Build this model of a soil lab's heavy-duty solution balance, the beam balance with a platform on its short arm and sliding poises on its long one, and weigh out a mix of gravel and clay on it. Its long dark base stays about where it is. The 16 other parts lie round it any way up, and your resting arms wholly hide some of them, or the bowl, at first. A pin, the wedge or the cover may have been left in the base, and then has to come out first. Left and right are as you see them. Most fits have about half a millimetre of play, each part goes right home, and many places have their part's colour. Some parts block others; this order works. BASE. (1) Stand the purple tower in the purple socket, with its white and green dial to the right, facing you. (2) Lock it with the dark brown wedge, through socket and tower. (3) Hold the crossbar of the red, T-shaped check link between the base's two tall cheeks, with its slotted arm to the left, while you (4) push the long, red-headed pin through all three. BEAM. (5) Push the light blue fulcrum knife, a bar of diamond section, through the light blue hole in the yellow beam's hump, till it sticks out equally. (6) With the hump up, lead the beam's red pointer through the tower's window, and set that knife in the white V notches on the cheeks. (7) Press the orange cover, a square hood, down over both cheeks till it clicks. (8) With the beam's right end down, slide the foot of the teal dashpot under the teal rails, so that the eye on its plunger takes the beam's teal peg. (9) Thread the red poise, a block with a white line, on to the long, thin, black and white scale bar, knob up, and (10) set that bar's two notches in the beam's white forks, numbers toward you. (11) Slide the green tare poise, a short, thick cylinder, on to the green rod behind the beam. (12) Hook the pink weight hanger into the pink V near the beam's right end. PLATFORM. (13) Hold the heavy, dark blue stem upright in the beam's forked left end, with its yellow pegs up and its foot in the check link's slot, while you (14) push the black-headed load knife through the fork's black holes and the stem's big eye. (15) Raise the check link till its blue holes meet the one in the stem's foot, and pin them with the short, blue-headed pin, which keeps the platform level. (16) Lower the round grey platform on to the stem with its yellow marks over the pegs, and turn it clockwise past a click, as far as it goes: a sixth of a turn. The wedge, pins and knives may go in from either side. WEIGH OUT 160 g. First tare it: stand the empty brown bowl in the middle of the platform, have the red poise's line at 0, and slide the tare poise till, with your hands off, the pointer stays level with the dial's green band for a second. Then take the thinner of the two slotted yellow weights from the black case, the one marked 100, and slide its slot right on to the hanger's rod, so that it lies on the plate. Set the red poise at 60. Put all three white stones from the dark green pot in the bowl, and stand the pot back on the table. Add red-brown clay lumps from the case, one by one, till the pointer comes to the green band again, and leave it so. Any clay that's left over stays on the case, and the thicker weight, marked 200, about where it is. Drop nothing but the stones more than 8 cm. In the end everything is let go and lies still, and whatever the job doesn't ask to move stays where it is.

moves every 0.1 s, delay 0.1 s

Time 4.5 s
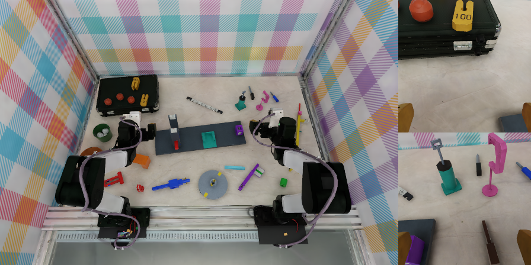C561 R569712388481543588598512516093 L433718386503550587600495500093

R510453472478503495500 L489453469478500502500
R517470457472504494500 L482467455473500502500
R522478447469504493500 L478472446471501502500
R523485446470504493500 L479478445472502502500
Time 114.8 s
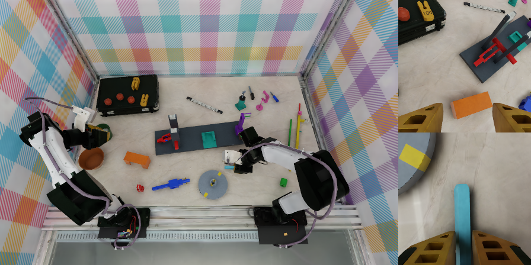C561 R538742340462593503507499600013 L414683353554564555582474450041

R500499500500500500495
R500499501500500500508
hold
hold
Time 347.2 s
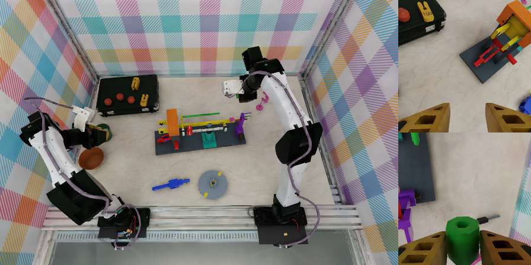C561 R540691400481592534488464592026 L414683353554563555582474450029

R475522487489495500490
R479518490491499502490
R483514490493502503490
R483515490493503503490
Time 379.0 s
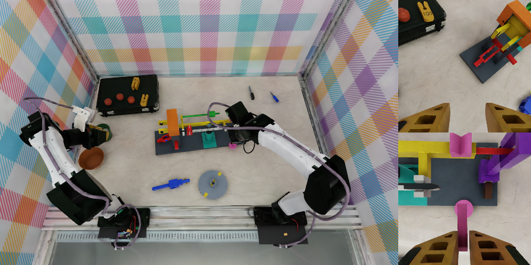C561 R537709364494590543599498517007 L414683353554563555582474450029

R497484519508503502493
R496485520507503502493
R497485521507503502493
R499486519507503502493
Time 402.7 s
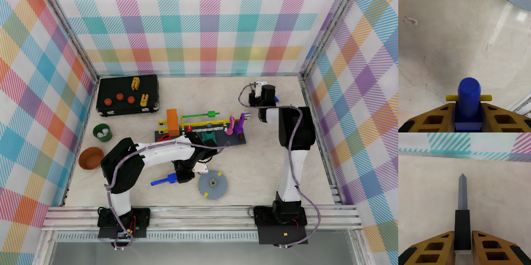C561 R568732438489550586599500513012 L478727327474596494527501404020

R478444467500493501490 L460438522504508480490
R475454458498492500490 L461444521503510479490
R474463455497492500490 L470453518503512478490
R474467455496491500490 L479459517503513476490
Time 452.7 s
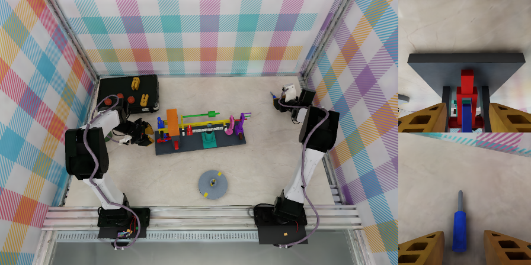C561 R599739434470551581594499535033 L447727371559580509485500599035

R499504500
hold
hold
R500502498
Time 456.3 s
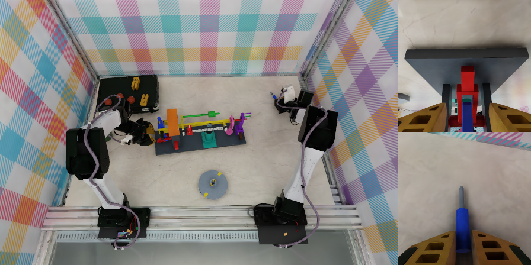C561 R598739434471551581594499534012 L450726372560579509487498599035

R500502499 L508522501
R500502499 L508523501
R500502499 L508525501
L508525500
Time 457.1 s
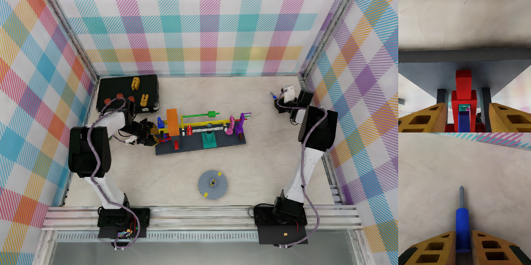C561 R598739434471551581594499534012 L453730373561579510487497599035

L505522498
L503519498
L502518498
L502518498
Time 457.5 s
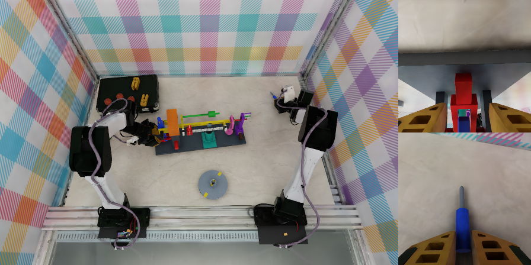C561 R598739434471551581594499534012 L454731373561579510486497599035

L502518497
L501516497
L500509499
L500503502
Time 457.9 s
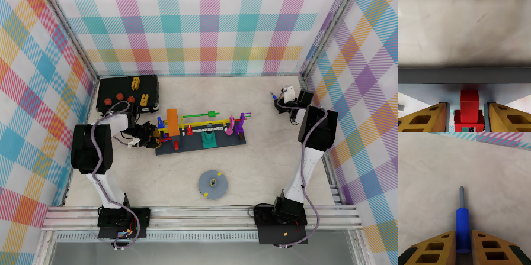C561 R598739434471551581594499534012 L454735372561579508486500599035

hold
hold
hold
hold
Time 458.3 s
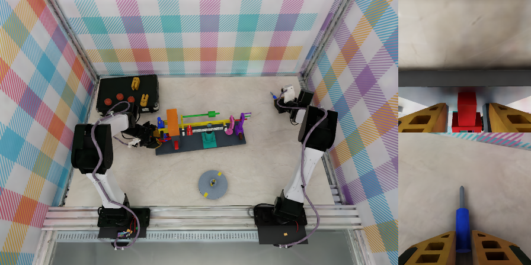C561 R598740434471551581594499535012 L454735373561579509486499599035

L499500499500501500464
L499500500500501500464
L499500500500501500487
L499500500500500500487
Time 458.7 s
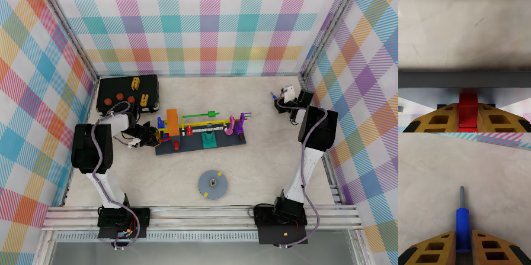C561 R598740434471551581594499535012 L455735372561579508486500599013

L499500500500500500487
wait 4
R500496500
R500492500
R500488500
R500485500
R500481499
R501477499
R499471498
R498466497
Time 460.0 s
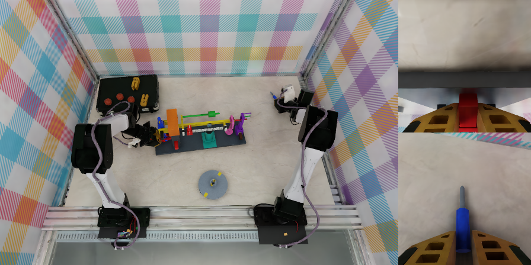C561 R598739434470551580594500535012 L455735372561579508487500599013

R494460495501499499490
R491455494
R486451492504499499490
R481446491506498498490
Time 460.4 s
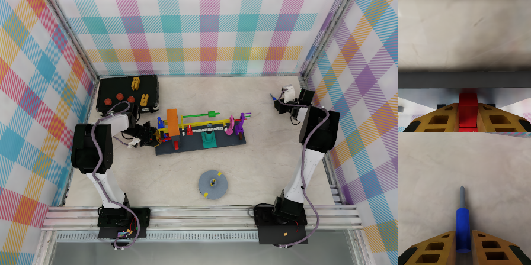C561 R597739430469557576594505535012 L455735372561579508487500599013

R476439490507498498490
R474433490509498497490
R473429490510499497490
R473428489511499497490
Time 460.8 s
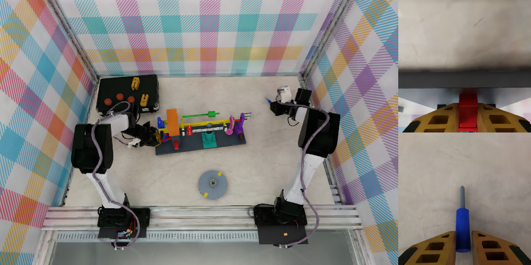C561 R588734423464561571592510538012 L455735372561579508487500599013

R480435493511501497490
R481438491510501497490 L500499500500500501490
R480439489509501498490 L499498500499500503490
R476438486509501498490 L499497500499500504490
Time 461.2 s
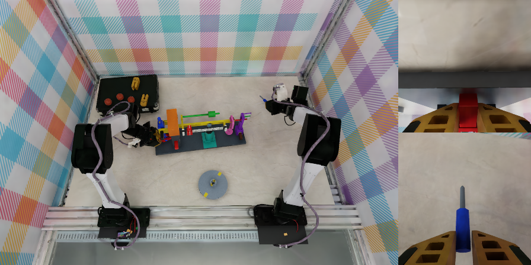C561 R580724417462561569591512540012 L455735372561579508487500599013

R474435485509501498490 L497497500499499505490
R474435484510501498490 L497496499499499506490
R475438483509501498490 L497495499499499507490
R484449489509502498490 L497496499500499507490
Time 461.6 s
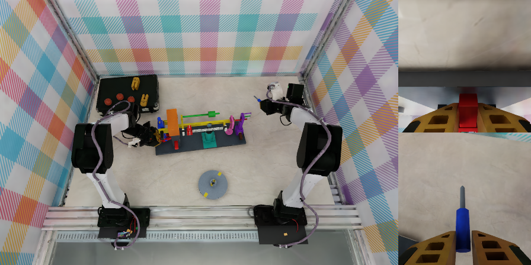C561 R570715410459562566589514543012 L454735372560580507487501599013

R484451488509502498490 L496495499500499508490
R483451484509502499490 L496494499500498510490
R481450483510502499490 L496493499499498510490
R478445481511502499490 L495493499499498511490
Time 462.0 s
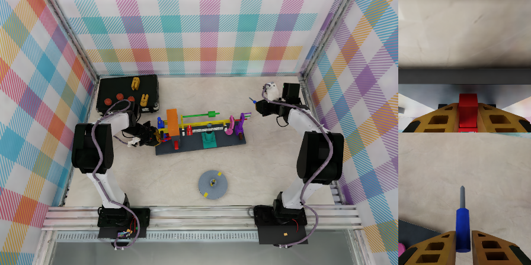C561 R563710404457564563589516543012 L454735372558581507487501599013

R477445480512502499490 L495493499500498512490
R483451483511503499490 L496493499500498511490
R482453482511503500490 L495493499500498511490
R481454480510503501490 L496492499500498511490
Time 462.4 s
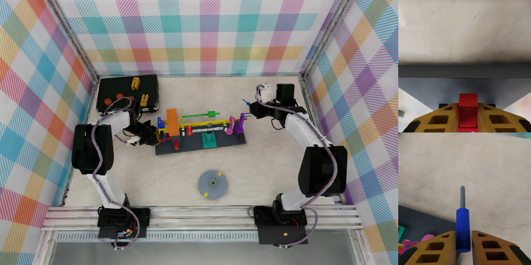C561 R554702395456565562588517545012 L454734372553585506487501599013

R482456481510503501490 L496493499500498511490
R480457479510504503490 L496493499500498511490
R479459478509505504490 L496493499500498511490
R476462474507506506490 L496493499500498511490
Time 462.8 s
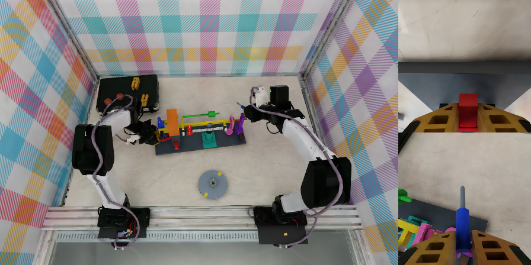C561 R547699388454565560587519546012 L453733372548587505487502599013

R474465474506507508490 L496493499500498511490
R475468474505508510490 L496493499500498511490
R476471474503509511490 L496493499500498510490
R485471485506509509490 L497494499501498509490
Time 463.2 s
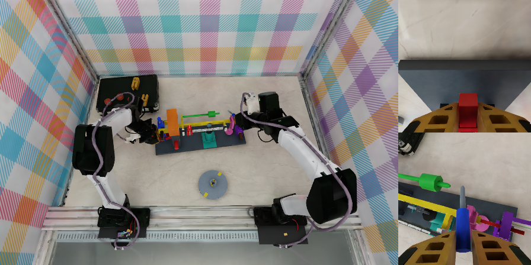C561 R536697377451567556586527544012 L453732372543590504487502599013

R484471486506510510490 L497495499501498507490
R482472484505510512490 L497495499501498506490
R476472478504510514490 L498495499501498506490
R483469487507509512490 L497495500501498506490
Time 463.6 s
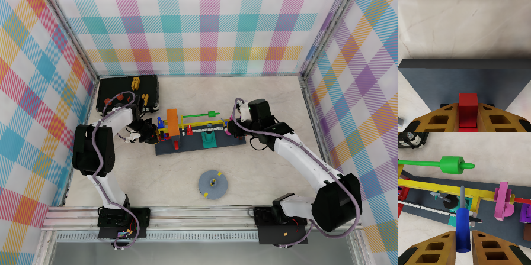C561 R528699368449569551586536537012 L453731372541591504487502599013

R483469488506510513490 L498496500501499505490
R481470487506511514490 L498497500501499503490
R474472480504510516490 L498498500
R481469488507509515490
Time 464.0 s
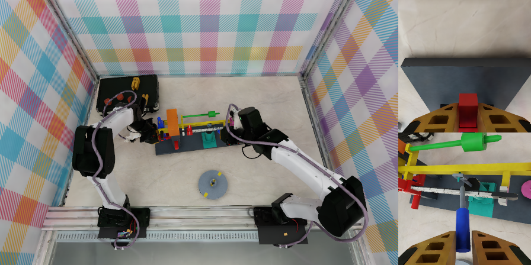C561 R521700359447570548585543531012 L452730372537593505486501599013

R480471489505510516490
R478469490505512517490
R470466484505511519490
R477463493508510519490
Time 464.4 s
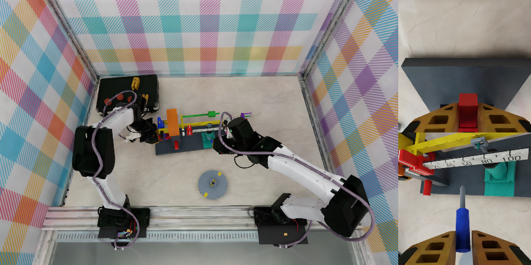C561 R513703349445572543584550523012 L452730372536593505486501599013

R477462496508512520490
R474461495507513522490
R467461487506512524490
R473461494507510522490
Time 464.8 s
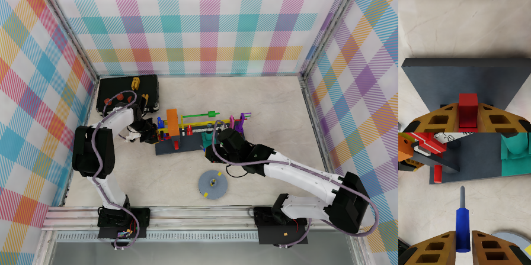C561 R506705341443571541582555516012 L452730372536593505486500599013

R472466501507513524490
R466470504507515525490
R457476500506515527490
R466471504507513524490
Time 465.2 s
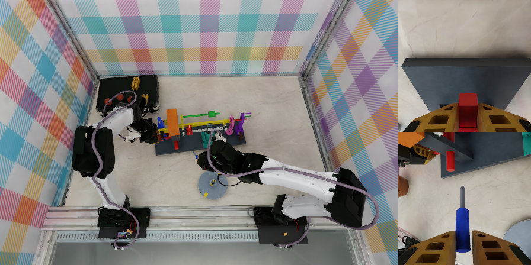C561 R498707334440568542578562509012 L452730372536593505486500599013

R467470516510516527490
R464471524512518529490
R458479524513518530490
R456481524513518531490
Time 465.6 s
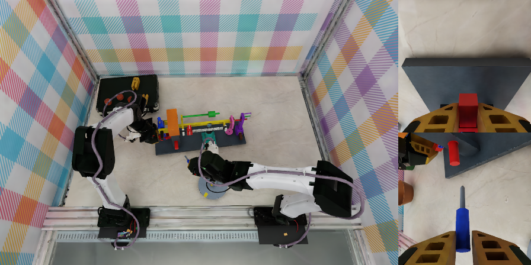C561 R489716334440564548573568501012 L452730372536593505486500599013

R455474527515519533490
R457467529515519534490
R461462527515518534490
R463458526515517534490
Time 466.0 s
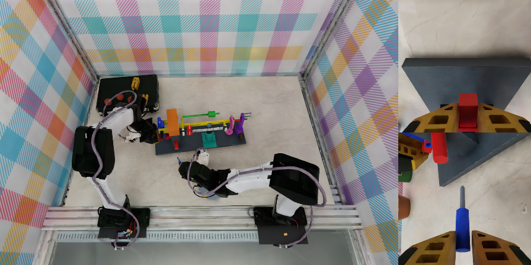C561 R480727337441557557568573497012 L452730372536593505486500599013

R464454525514516533490
R463452524514515533490
R464449523513515533490
R467450522513514532490
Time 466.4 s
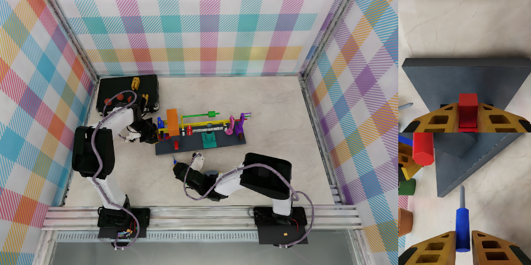C561 R473733341442548565560580496012 L452730372536593505486500599013

R471453522513514532490
R475454522512514531490
R480451519511513528490
R488454521510513526490
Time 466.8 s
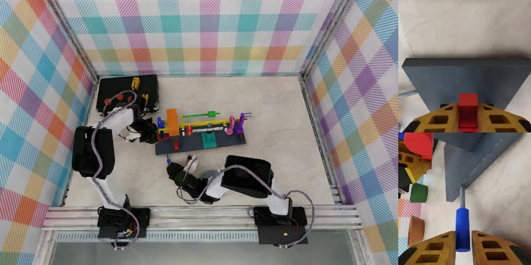C561 R466735343440537571550587498012 L452730372536593505486500599013

R495457525509514524490
R497458526509514522490
R499461525508513520490
R500465521507511518490
